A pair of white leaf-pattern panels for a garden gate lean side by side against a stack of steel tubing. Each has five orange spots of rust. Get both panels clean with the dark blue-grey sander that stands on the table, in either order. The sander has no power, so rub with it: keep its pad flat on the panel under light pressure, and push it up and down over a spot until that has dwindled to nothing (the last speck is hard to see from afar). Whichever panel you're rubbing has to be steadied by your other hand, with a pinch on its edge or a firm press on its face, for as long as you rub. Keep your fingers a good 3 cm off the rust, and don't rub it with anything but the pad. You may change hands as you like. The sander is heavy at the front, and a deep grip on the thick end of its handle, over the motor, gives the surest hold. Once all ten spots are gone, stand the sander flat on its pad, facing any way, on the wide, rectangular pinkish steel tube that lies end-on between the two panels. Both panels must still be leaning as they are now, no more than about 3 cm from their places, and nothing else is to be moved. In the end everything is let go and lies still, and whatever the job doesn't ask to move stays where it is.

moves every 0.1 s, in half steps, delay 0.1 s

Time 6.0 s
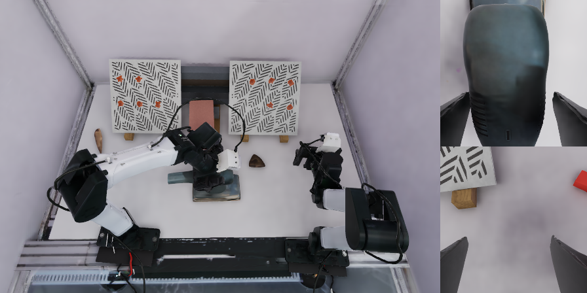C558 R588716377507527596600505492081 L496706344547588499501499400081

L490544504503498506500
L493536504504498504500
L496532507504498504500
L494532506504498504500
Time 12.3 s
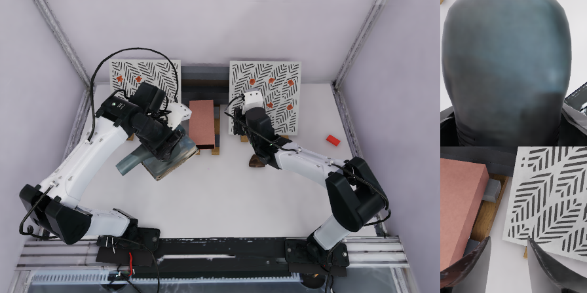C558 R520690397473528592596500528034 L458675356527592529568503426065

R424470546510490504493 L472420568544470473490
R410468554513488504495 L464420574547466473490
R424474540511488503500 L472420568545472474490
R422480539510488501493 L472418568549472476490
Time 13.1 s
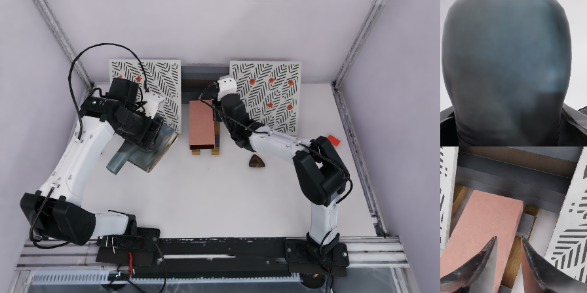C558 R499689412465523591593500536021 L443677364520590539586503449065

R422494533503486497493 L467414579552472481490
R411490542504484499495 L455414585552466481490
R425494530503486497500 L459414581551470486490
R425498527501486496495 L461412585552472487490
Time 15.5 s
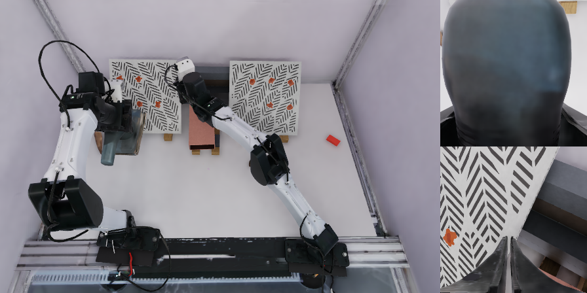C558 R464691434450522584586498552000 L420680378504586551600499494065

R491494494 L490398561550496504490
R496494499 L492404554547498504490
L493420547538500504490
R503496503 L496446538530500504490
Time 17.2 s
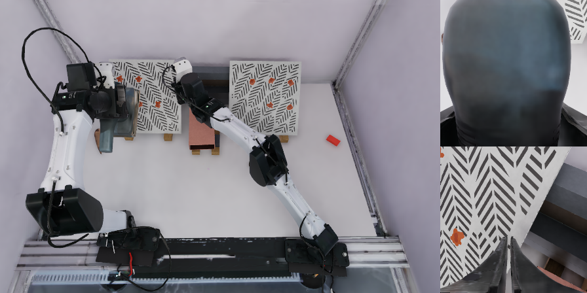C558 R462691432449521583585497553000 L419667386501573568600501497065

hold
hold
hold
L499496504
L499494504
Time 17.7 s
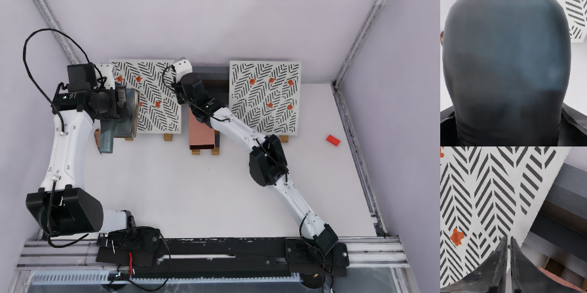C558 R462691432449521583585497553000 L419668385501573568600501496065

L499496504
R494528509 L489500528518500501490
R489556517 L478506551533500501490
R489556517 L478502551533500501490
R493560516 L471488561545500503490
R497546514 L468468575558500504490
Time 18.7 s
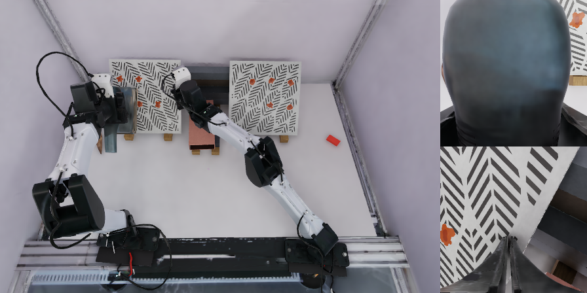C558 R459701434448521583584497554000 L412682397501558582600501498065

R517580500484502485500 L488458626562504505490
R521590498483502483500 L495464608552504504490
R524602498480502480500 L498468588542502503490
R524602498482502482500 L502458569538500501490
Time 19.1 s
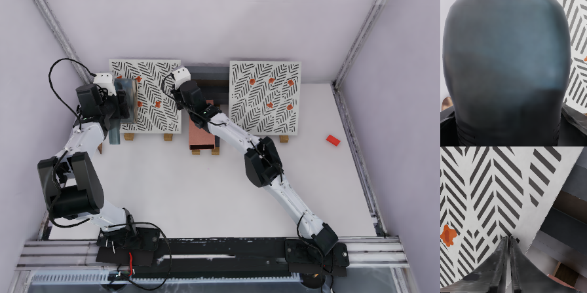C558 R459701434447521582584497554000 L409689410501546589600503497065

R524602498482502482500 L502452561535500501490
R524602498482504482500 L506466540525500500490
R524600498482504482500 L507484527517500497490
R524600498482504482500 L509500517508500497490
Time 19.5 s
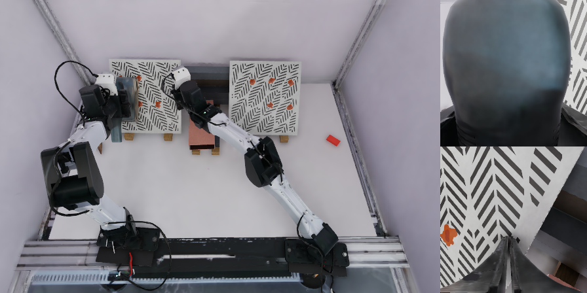C558 R459701434447521582584497555000 L409692414501543590600503497065

R524598498482504482500 L509500514508500497490
R524600498482504482500 L510498513507500496490
R521584498484504485500 L510498513506500497490
R520572500487504487500 L509498511506500497490
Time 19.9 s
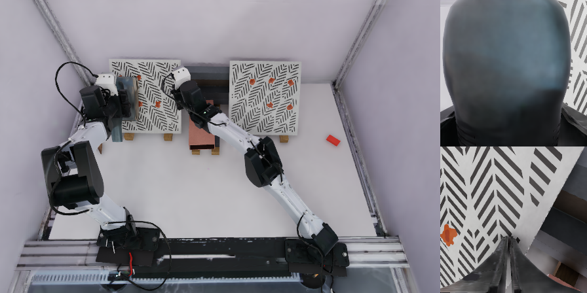C558 R459701434447521582584497555000 L409692415501542591600503498065

R517562500489502489500 L509498511506500497490
R516556501490504490500 L509498511506500497490
R517550503490504490500 L509498511
R517544503491504492500 L509496508
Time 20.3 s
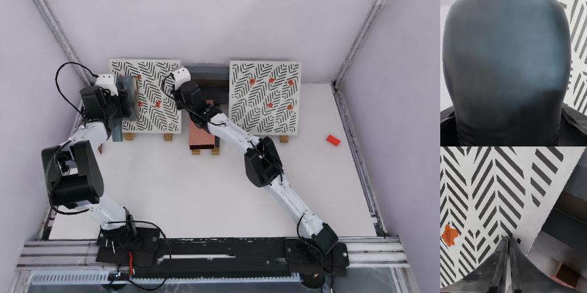C558 R459701434447520582584498555000 L409692415501541591600503498065

R514538503491504492500 L507494507
R514532503494504492500 L507494507
R513528504496504493500 L507494507
R513528504496504493500 L506496506
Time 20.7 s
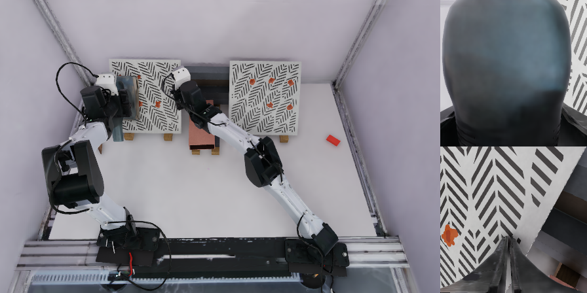C558 R459701434447520582584498555000 L409692415501541591600502498065

R513528504496504493500 L506496506
R514528506496504493500 L506496506
R513528504496504493500 L504496504
R513528504496504493500 L504496504
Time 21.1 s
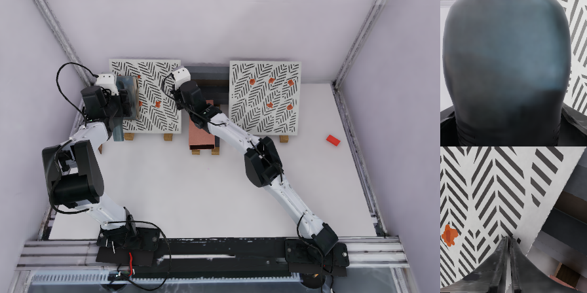C558 R459701434447520582584498555000 L409692416500540591600502499065

R513528504494504494500 L504496504
R513526504494504494500 L504496504
R513526504494504494500 L504496504
R511526503496504493500 L503498503
R511526503494504494500 L503496503
R511526503494504494500 L503498503
R513526504494504494500 L503498503
R511526503494504494500 L503498503
R511526503494504494500 L503498503
R511524503494504494500 L503498503
R511526503494504494500 L503498503
R511526503494502494500 L503498503
R511526503494504494500
R513554499490502490500 L501498501497502500490
R514582494484500485500 L501496501493504499490
R517596491480502483500 L501496507494504500490
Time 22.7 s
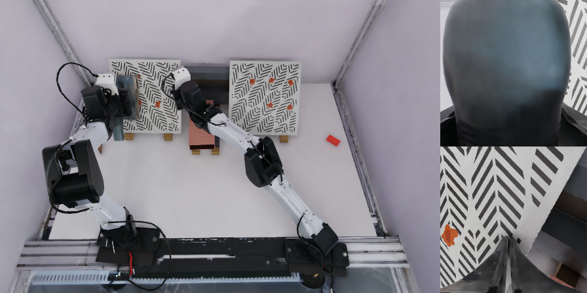C558 R459701434447520582584498555000 L409692416500540592600502499065

R520608491477502480500 L503494511496504499490
R520608491477502480500 L503494514496504499490
R518604493479502482500 L503492514
R520602491479502482500 L504490516
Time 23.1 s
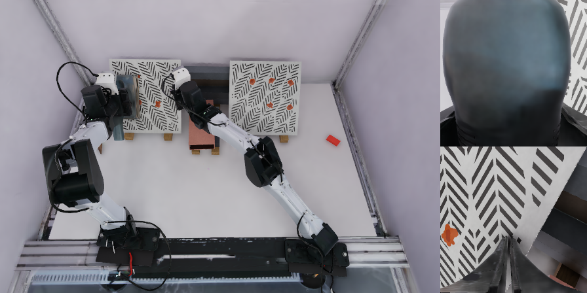C558 R459701435447520582584497555000 L409692416500540592600502499065

R520602491479502482500 L504490516
R518600490479502482500 L504488516
R518602490477502483500 L503488514
R518600490477502483500 L503486514
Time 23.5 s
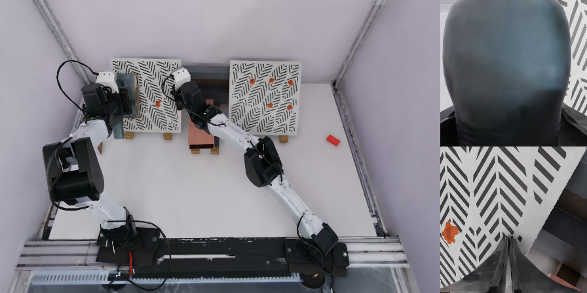C558 R459701435447519582584497555000 L409692418501540592600501498065

R518600490477502483500 L503486514
R518598490477502483500 L503484517
R518598490477502483500 L503484517
R518598490477502483500 L503482517
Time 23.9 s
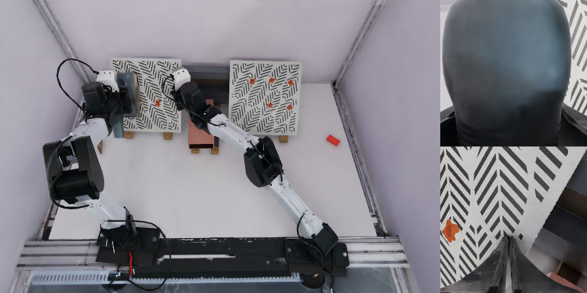C558 R459702435447519582584497555000 L409691419501541591600501498065

R518596490477502483500 L503482517
R518594490477502483500 L503480517
R518594490477502483500 L502480518
R517592491479502485500 L500480511501500501490
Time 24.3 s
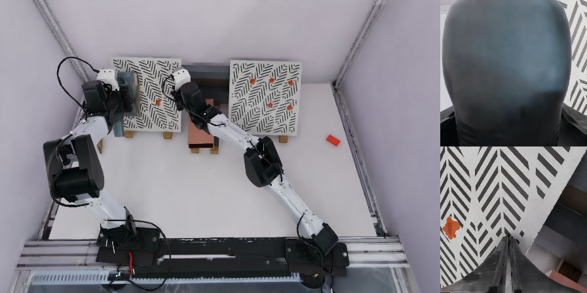C558 R459702435447520582584496555000 L409691420501541591600501498065

R517590491479502485500 L500482506504498501490
R517590491479502485500 L500482503
R517590491479502485500 L500484503
R517590491479502485500 L500484503
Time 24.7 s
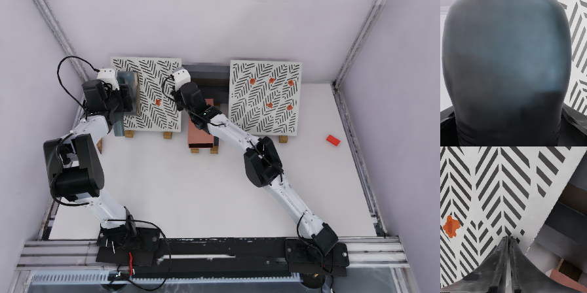C558 R459703435447520582584496555000 L409691420501541591600501498065

R517590491479502485500 L500484503
R514574491482500487500 L500484503
R513562493484500490500 L499484501
R511552494486500492500 L499486501
R508546494489500492500 L499486501
R507540496490500493500 L499486501
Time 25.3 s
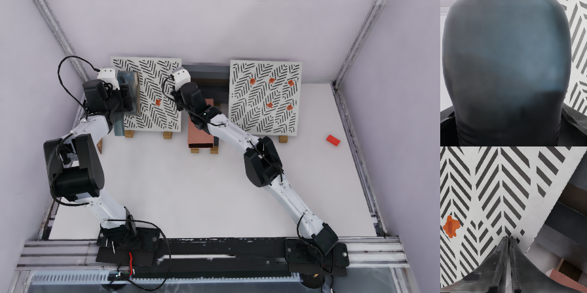C558 R459703435447520582584496555000 L409691421501541591600502498065

R507534496490500493500 L499486501
R506528497491500494500 L499488501
R506522497493500496500 L499488501
R504516499494500497500 L499488501
R504516499494500497500 L499488501
R503516497494500497500 L499488501
R504518496493500496500 L499488501
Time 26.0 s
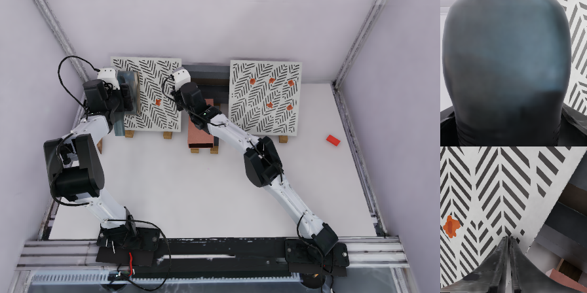C558 R459703435447520582584496555000 L410691421501541591600501499065

R506518497493500496500 L499488501
R506520497493500496500 L497488500
R506518497493500496500 L497488500
R504518496493500496500 L499488501
R506518497493500496500 L499488501
R506518497493500496500 L499490501
R506518497493500496500 L499490501
R504518496493500496500 L499490501
R503518497494500497500 L499490501
R503516497494500497500 L499490501
R506518497493500496500 L499490501
R506520497493500496500 L499490501
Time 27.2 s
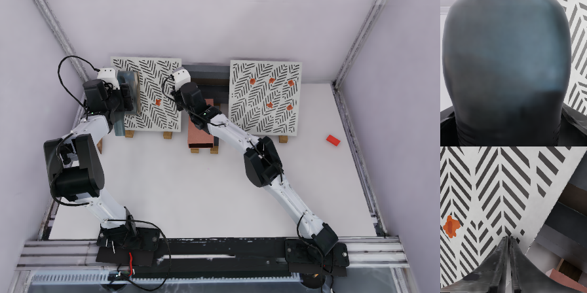C558 R459703435447520582584496555000 L410691421501541591600501499065

R504520496493500496500 L499492501
R506518497493500496500 L499492501
R506520497493500496500 L499492501
R504518496493500496500 L499492501
R506518497493500496500 L499492501
R504520496493500496500 L499492501
R506518497493500496500 L499492501
R504518496493500496500 L499492501
R504518496493500496500 L499494501
R506518497493500496500 L499494501
R504518496493500496500 L499494501
R506518497494500497500 L499494501
R504518499494500497500 L499494501
R506518497493500496500 L499494501
R506520497493500496500 L499494501
R508550494489500492500 L499494504504506499490
R513580493483500486500 L497492506507510496490
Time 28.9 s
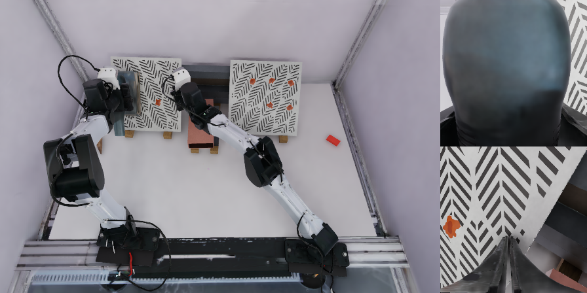C558 R459703435447520582584496555000 L410691421501541591600501498065

R513582493483500486500 L497492506507510496490
R515594490480500483500 L496478513511508497490
R517604489479500482500 L496466521517504500490
R518604490479500482500 L493466524516502501490
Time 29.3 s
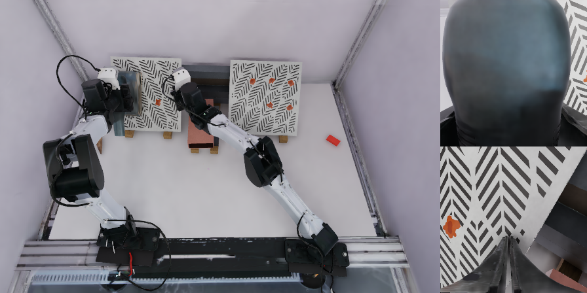C558 R459703435447520582584496555000 L411690420506541591600500494065

R517604489479500482500 L487466524516500501490
R517604489479500482500 L483466526516498501490
R517602489479500482500 L480468526513496501490
R517604489479500482500 L479474524513494501490
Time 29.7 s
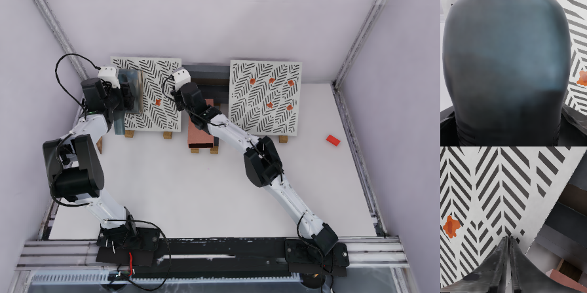C558 R459703435447520582584496555000 L412689421509539592600500491065

R517602489479500482500 L479478524510494501490
R517604489479500482500 L479482524510494501490
R518604490479500482500 L479484524510494501490
R517602489479500482500 L479486524510494501490
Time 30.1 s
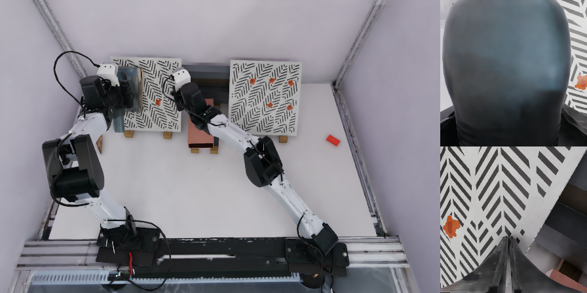C558 R459703435447519582584497555000 L412687422509538592600500491065

R517604489479500482500 L480490526507494501490
R517602489479500482500 L479490527507492501490
R517604489477500480500 L479492527507492501490
R517602489477500480500 L480496526507492501490
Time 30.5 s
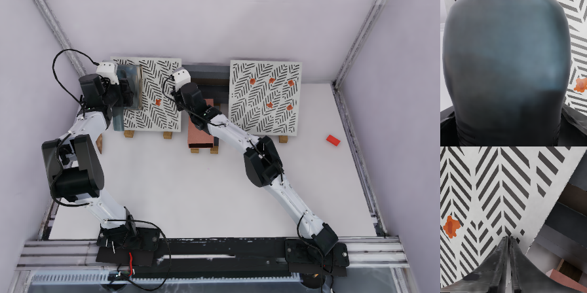C558 R459703435447519582584497555000 L412685423509537592600500490065

R517602489477500480500 L479502524507492501490
R518602490477500480500 L482522513499490501490
R518602490477500480500 L482540504492486503490
R517602489477500480500 L479540504492486503490
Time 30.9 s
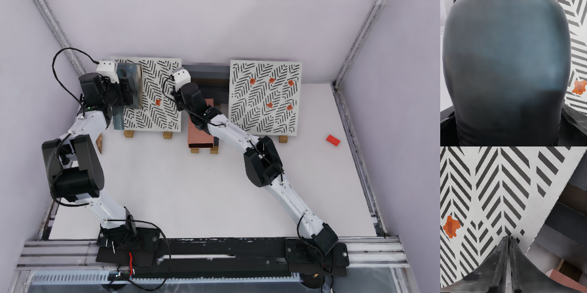C558 R459703435447519582584497555000 L413684423509537592600500490065

R517602489477500480500 L477536506494486503490
R518602490477500480500 L473530507497488503490
R517602489477500480500 L470524510500486503490
R518602490477500480500 L469524512500486503490
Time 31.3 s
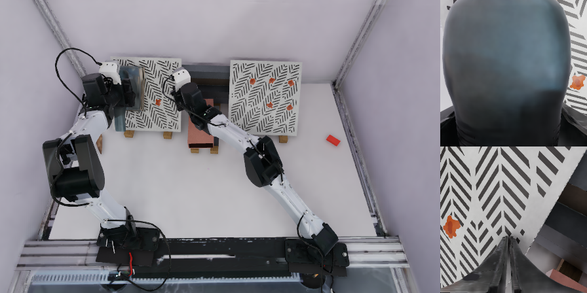C558 R459703435447519582584497555000 L414686422509540591600500490065

R514588491482500485500 L470524510500486503490
R513574493483500486500 L472522511501488501490
R511566494484500487500 L480518511501492501490
R510558496487500490500 L487508510504496501490
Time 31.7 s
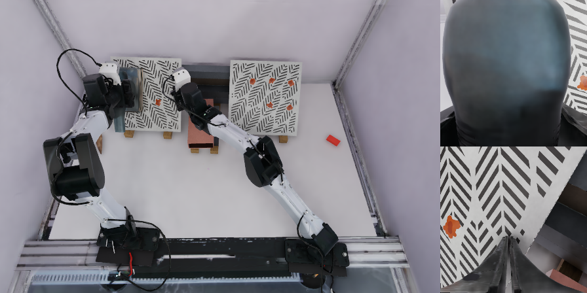C558 R459703435447519582584497555000 L412688423506542591600501493065

R510552496487500490500 L490500510507496501490
R507546496489500492500 L492500509507496501490
R507542499491500492500 L490500507506496500490
R506534497493500493500 L493500507506498500490
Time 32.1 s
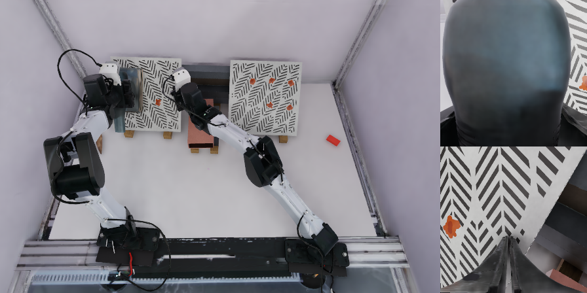C558 R459703435447519582584497555000 L412688423506542591600501493065

R504530499494500494500 L492500506506498500490
R504528499494500494500 L493500504
R506530497493500493500 L493500504
R506532497493500493500 L493500504
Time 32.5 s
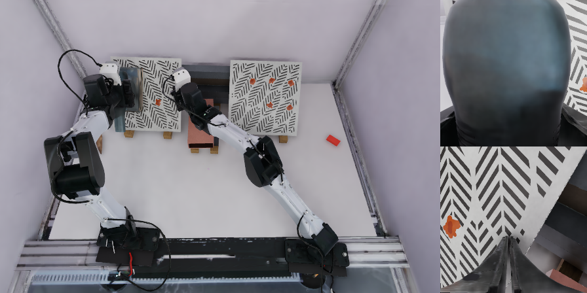C558 R459703435447519582584497555000 L412688423506541591600501493065

R506532497493500493500 L494498503
R506532497493500493500 L494500503
R507532499493500493500 L494498503
R506532497493500493500 L494500503
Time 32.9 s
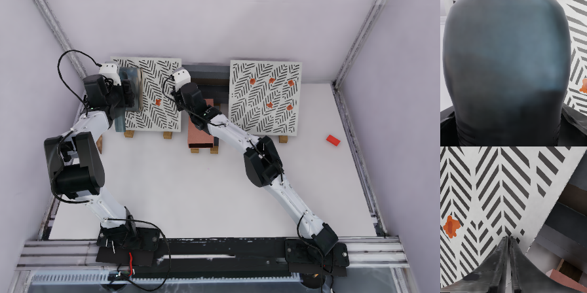C558 R459703435447519582584497555000 L412688424505540591600501494065

R506532497493500493500 L494500503
R506532497493500493500 L494498503
R506532497493500493500 L494500503
R506532497493500493500 L496500501
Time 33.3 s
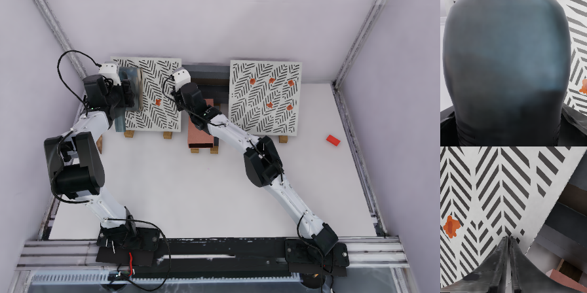C558 R459703435447519582584497555000 L412688424506540592600500494065

R506532497493500493500 L496500501
R506532497493500493500 L496500501
R506532497493500493500 L496500501
R506532497493500493500 L496500501
R508550497490500490500 L497470497509498503490
R513568496487500487500 L499440493516498504490
R514582494483500486500 L499414490521498507490
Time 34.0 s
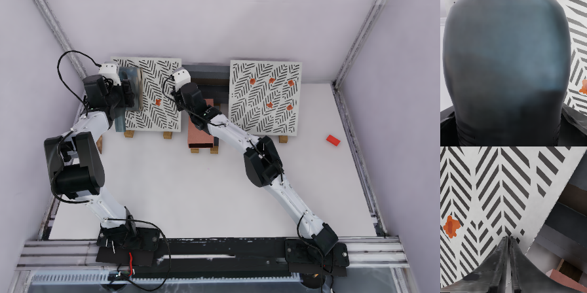C558 R459703435447519582584497555000 L412688424506539592600500494065

R518594493480502483500 L521414481520498506490
R520606491479502482500 L544412476518498504490
R520604491479502482500 L575410475517500503490
R520604491479502482500 L599406482518504501490
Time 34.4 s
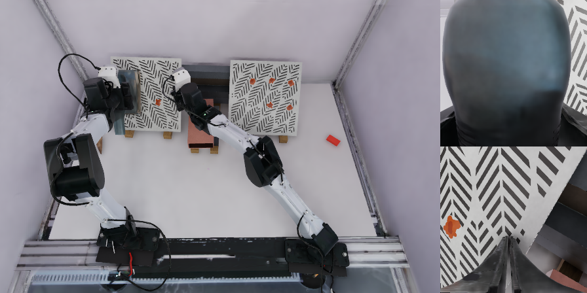C558 R459703435447519582584496555000 L410690421500542591600502499065

R520604491479502482500 L613408488520508500490
R520604491479502482500 L617412492520512497490
R520604491479502482500 L603420501523512497490
R520604491479502482500 L585422508524512496490
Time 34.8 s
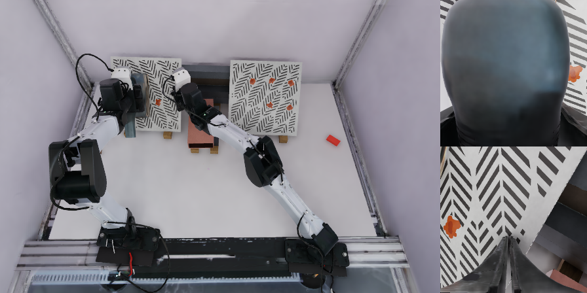C558 R459703435447519582584496555000 L421691419497545589600504501065

R520602491479502482500 L567446512525512497490
R520604491479502482500 L560472517525514497490
R520604491477502480500 L557458522530516498490
R520604491477502480500 L557438528530516498490
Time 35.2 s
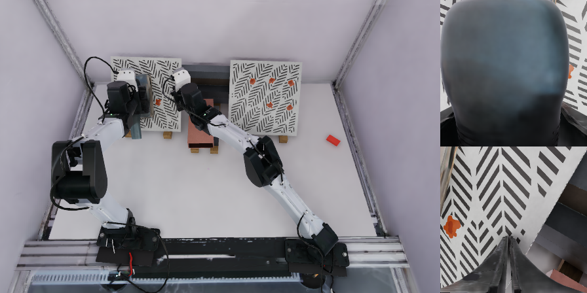C558 R459703435447519583584496555000 L423692418494543590600504504065

R520602491477502480500 L557438528525516497490
R520602491477502480500 L558438529524516498490
R520602491477502480500 L557438531523518497490
R520602491477502480500 L557436531523518497490
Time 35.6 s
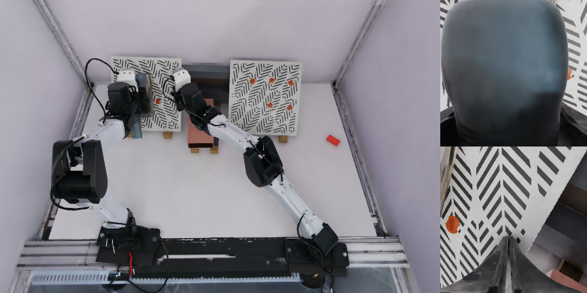C558 R459703435447519583584496555000 L423692419494541591600505505065

R520602491477502480500 L555436532523518497490
R520602491477502480500 L557436534521518498490
R520602491477502480500 L557436534521518498490
R520602491477502480500 L555434535521518498490
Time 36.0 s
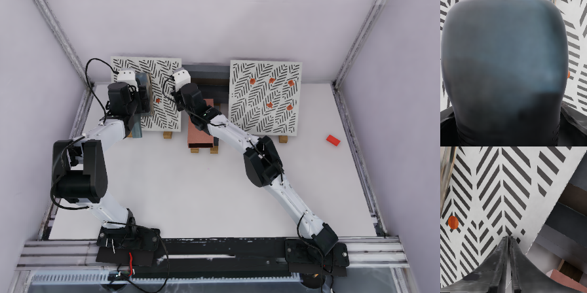C558 R459703435447519583584496555000 L423691419494540592600505505065

R520602491477502480500 L557434536520518497490
R520602491477502480500 L557434536520518497490
R520602491477502480500 L557434536520518497490
R520602491477502480500 L555432538518518498490
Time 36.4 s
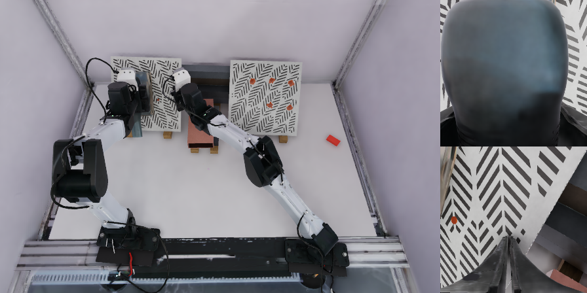C558 R459703435447519583584496555000 L423691420494539592600505505065

R520602491477502480500 L555432538518518498490
R520602491477502480500 L555432538518518498490
R520602491477502480500 L557432536518518498490
R520602491477502480500 L557432536518518498490
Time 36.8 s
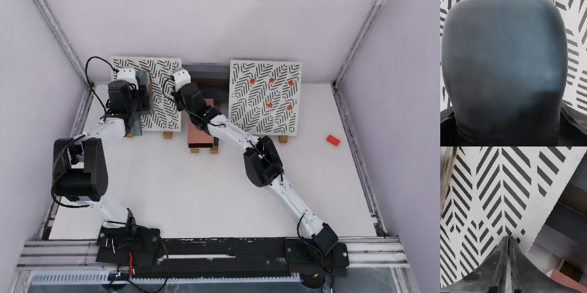C558 R459703435447519583584496555000 L423691421494539592600505505065

R520602491477502480500 L555432538518518498490
R520602491477502480500 L557430539518518498490
R520602491477502480500 L555430541520518497490
R520602491477502480500 L557430539520518497490
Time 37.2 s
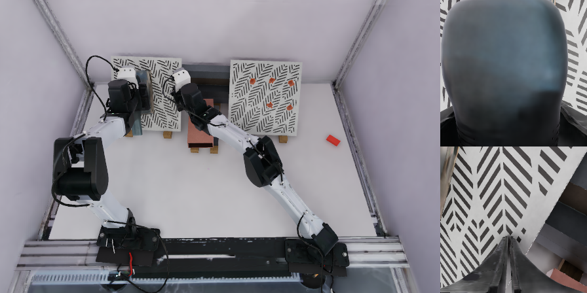C558 R459703435447519583584496555000 L423690422494539592600505505065

R518600490479502482500 L557428539520518497490
R520598491479502482500 L557428539520518497490
R520598491479502482500 L554450528508518497490
R520598491479502482500 L554468517501518496490
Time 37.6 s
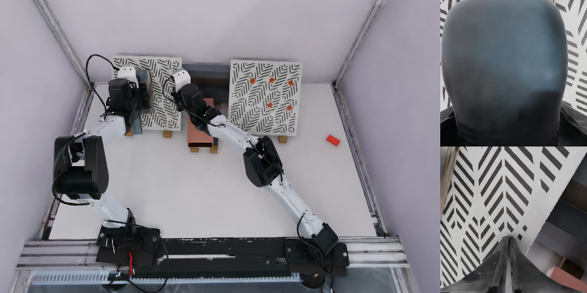C558 R459703435447519583584496555000 L423690423494539592600505505065

R518598490479502482500 L552470515501518496490
R518596490479502482500 L554470514501518496490
R518596490479502482500 L554470514501518496490
R518596490479502482500 L554470514501518496490
R518596490479502482500 L554470514503518497490
R517580491482502485500 L552470515503518497490
R514568491483500486500 L554470514503518497490
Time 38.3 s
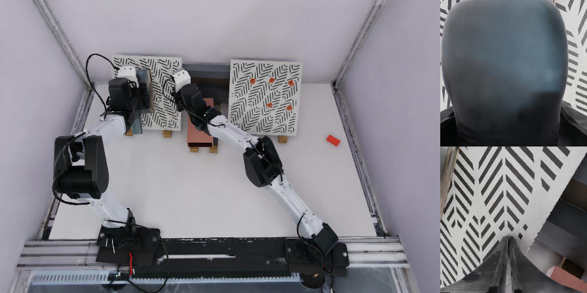C558 R459703435447519583584496555000 L424690423494540591600504505065

R513560493486500489500 L552470515503518497490
R511552494487500490500 L552470515504518499490
R510546496489500492500 L551470514504518499490
R508540494489500492500 L551470514506518497490
